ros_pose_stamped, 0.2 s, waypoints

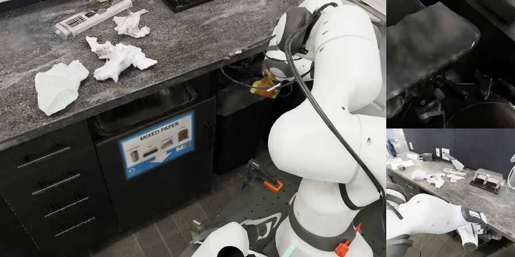R 616 -482 -163, 89 8 -46, 23 77 59, 88. Camera -95 453 812, 46 -47 -75, -71 -70 0
pose: {position: {x: 0.6163, y: -0.4816, z: -0.1630}, orientation: {x: 0.264, y: 0.811, z: 0.206, w: 0.479}}
gripper: {position: 0.0880}

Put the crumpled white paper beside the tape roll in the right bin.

pose: {position: {x: 0.6188, y: -0.4828, z: -0.1737}, orientation: {x: 0.272, y: 0.812, z: 0.198, w: 0.476}}
